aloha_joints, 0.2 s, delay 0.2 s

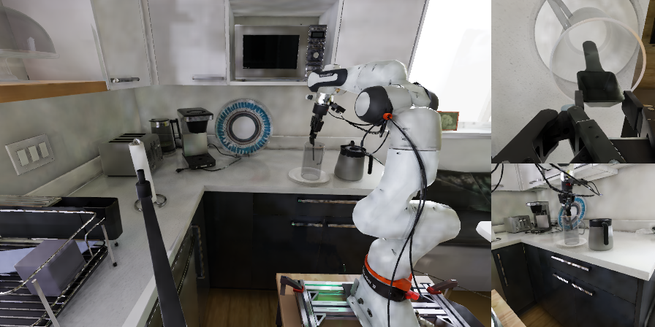R joints -5 13 11 -82 6 98 -85, 640 91 253, 3 15 -99, -100 2 -2, 44. Camera -516 425 559, 92 2 -38, 3 -100 0
[-0.083, 0.231, 0.193, -1.434, 0.109, 1.715, -1.484, 0.51]

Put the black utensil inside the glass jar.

[-0.090, 0.242, 0.182, -1.526, 0.095, 1.800, -1.508, 0.05]
